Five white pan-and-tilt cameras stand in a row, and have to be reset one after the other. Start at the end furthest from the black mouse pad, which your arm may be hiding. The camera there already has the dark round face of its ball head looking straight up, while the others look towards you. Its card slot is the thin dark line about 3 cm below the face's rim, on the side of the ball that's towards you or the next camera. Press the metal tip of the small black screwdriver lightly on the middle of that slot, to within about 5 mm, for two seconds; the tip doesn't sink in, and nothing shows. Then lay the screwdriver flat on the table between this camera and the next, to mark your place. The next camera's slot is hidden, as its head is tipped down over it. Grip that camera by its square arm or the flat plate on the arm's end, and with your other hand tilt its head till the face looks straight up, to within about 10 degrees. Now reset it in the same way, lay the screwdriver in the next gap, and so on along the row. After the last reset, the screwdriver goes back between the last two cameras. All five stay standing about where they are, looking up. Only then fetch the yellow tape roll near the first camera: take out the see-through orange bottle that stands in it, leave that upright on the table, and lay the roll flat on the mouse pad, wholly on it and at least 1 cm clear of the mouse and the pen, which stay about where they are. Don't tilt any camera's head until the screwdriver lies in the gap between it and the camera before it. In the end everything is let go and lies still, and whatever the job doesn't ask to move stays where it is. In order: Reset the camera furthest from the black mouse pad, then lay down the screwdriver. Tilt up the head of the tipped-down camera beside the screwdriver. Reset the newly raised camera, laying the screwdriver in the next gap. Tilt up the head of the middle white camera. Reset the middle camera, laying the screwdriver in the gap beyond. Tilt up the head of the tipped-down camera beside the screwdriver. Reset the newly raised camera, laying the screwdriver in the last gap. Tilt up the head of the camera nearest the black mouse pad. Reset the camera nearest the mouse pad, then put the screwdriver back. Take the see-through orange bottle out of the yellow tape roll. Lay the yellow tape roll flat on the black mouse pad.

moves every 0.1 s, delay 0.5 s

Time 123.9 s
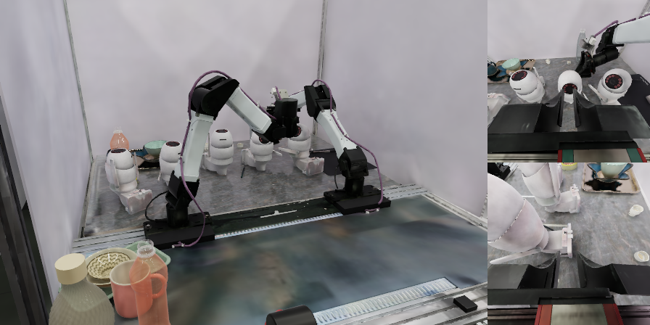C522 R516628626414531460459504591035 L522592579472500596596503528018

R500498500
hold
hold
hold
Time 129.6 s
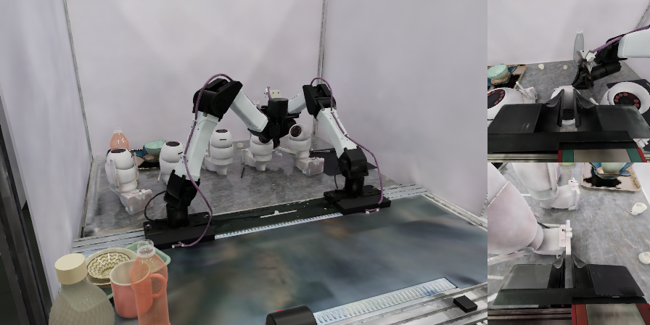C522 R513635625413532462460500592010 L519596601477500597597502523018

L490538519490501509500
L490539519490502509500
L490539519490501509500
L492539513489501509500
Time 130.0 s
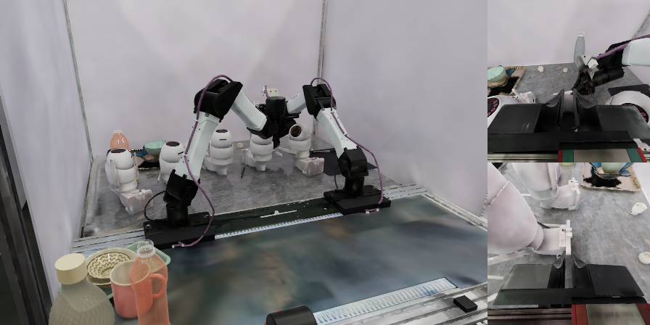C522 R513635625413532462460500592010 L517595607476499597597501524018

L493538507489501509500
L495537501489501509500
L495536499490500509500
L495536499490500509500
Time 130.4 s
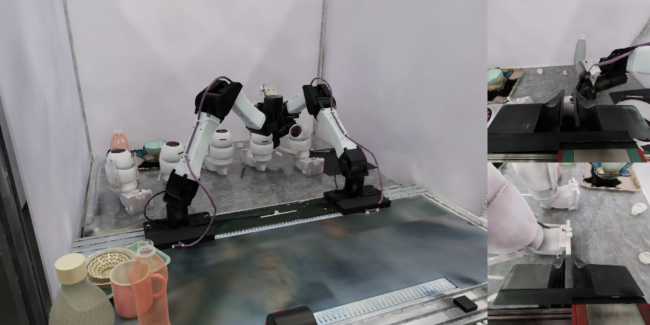C522 R513635625413532462460500592010 L516595612476499597597501524018

L495536499490500509500
L495535499490500509500
L496534498490500508500
L496534497491499508500
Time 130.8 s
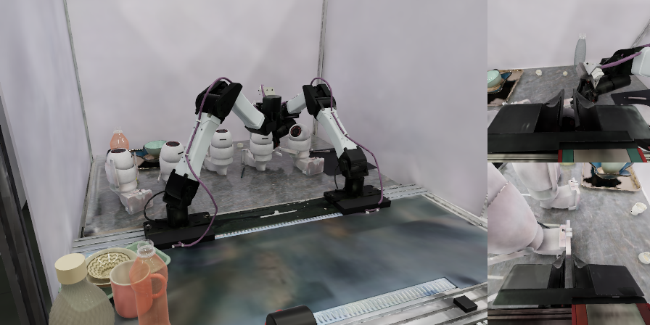C522 R513635625413532462460500592010 L515596614477500597597501523018

L496533496491499508500
L496533496491499508500
L495533499491499508500
L494533502491499508500
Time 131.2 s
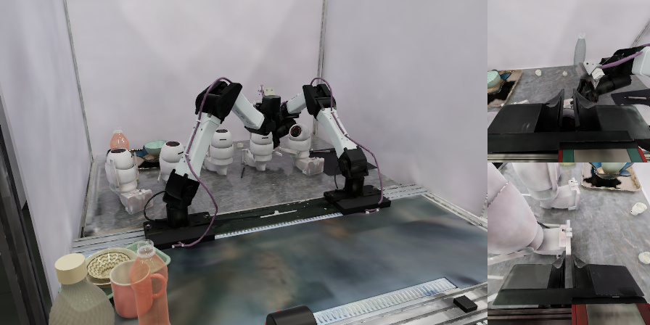C522 R513635625413532462460500592010 L515596615478500598598502522018

L495533502491499508500
L495532500491499508500
L496530497491499508500
L496530496491499508500
L497530496491499508500
L496530496491499508500
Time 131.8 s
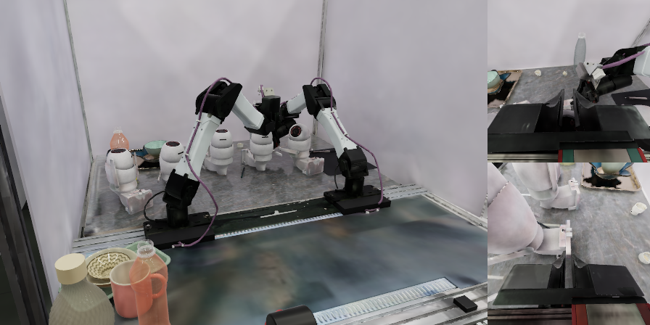C522 R513635625413532462460500592010 L515597616478500597597502522018

L496530496491499508500
L496530497491499508500
L498520497493500506500
L499510497496500504500
L500501498497500503500
L501492498499500502500
L501484498
L501476498
L502473482499501500500
L503470465499501499500
L499469448498503498500
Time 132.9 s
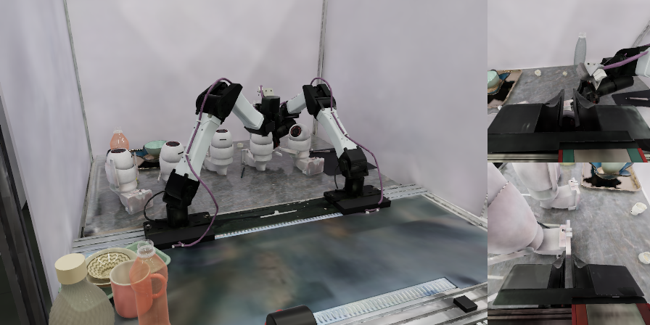C522 R513635625413532462460500592010 L514597617477501597597502522018

L497468435497505497500
L490474434497505497500
L482481439496504497500
L476496449495503498506
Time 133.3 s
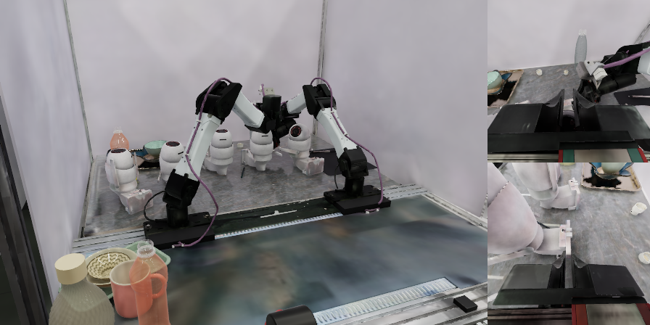C522 R513635625413532462460500592010 L514597613478505597597507521018

L474510455493502500506
L475522460492503501508
L477529463491505501500
L480532467492507499505
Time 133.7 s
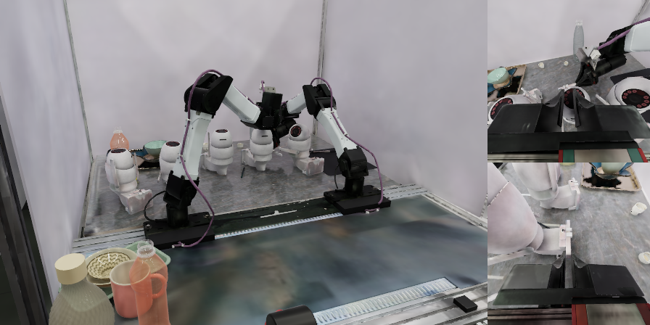C522 R513635625413532462460500592010 L513594596485512598599509514018

L483531472493508496500
L493528480495511489500
L502525488497514483500
L504525502500513480500
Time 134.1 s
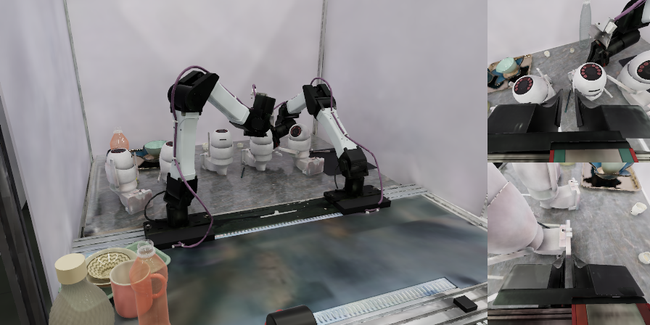C522 R513635625413532462460500592010 L503606582487525596598517509027

L506524512503511478500
L507522519505508482500
L507524519505505488500
L510512519507503490500
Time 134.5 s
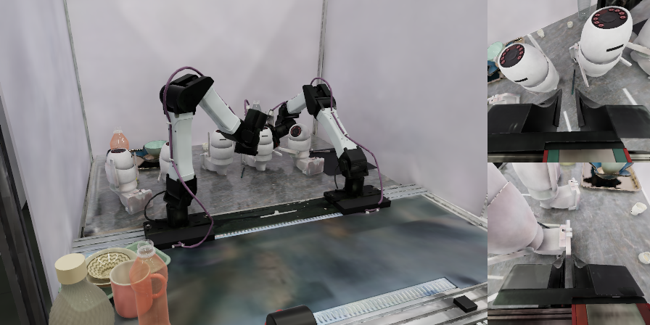C522 R513635625413532462460500592010 L498621574495537593598518498028

L511499520509502491500
L510491521510501491500
L509488523511500492500
L508489522510500494500
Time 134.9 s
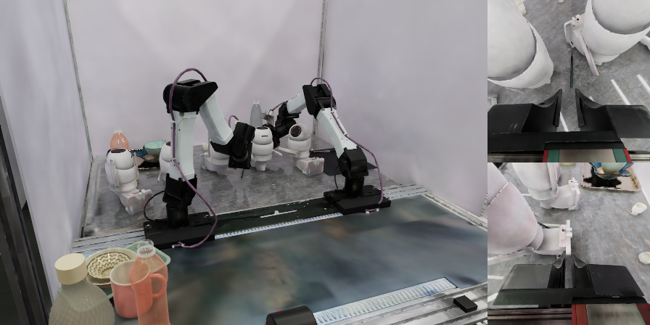C522 R513635625413532462460500592010 L495637576505545589599508491028

L507492520508500495500
L505496516506500497500
L502499513504500498500
L501499509
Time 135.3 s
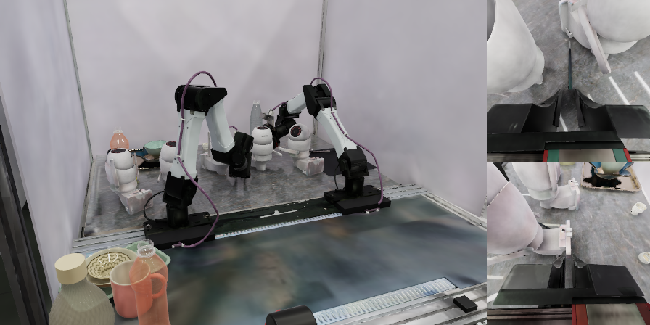C522 R513635625413532462460500592010 L496643578507544589599504490028

L500499505
L500499503
L499499502
L499499502
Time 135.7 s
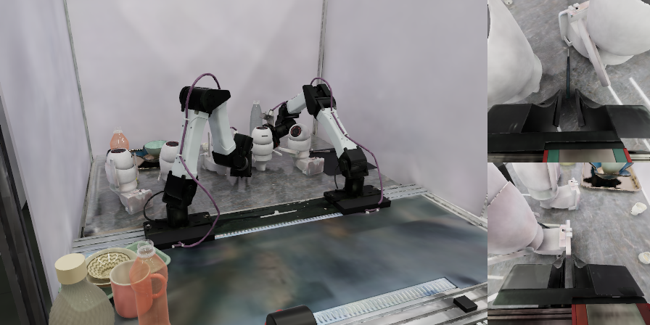C522 R513635625413532462460500592010 L498643583508539592600500491028

L499499502
L499499502
L500499502
hold
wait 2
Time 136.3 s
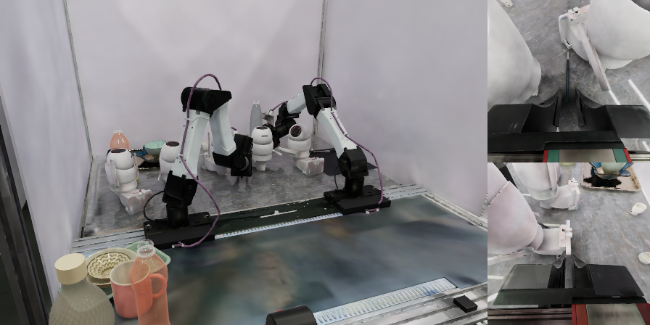C522 R513635625413532462460500592010 L498643584508539592600500491028

L500499501500500501471
L500500501500500501471
L499496497500500501482
L498493492500500501493
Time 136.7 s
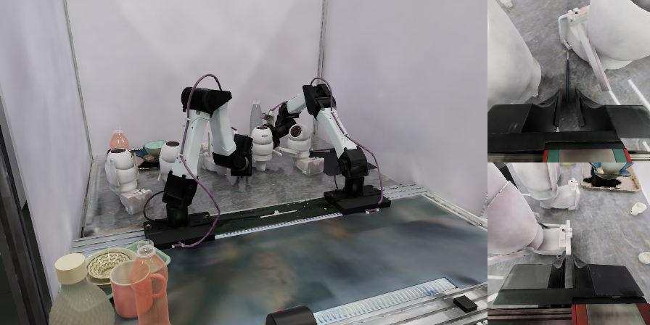C522 R513635625413532462460500592010 L498643584509538592600500491028

L497487484500500501493
L496482477500500501493
L496477470
L498472470
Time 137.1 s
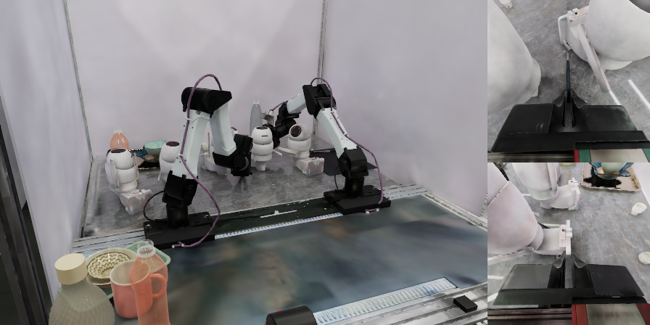C522 R513635625413532462460500592010 L498643584509538592600500490007

L501476463497496500493
L500482457492491501493
L504487457488488502493
L506490462487487504493
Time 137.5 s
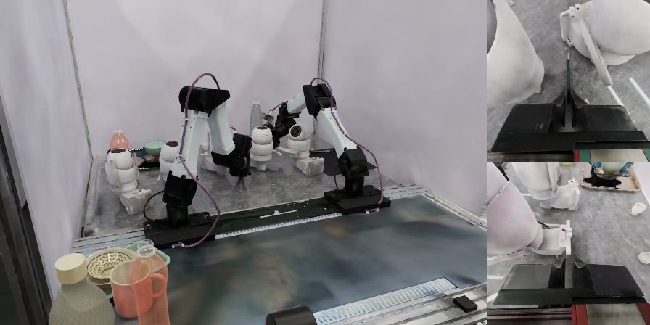C522 R513635625413532462460500592010 L496642578509542590599503489007

L509486471488486504493
L511481474490487504493
L513477473490488504493
L513475472490488504493
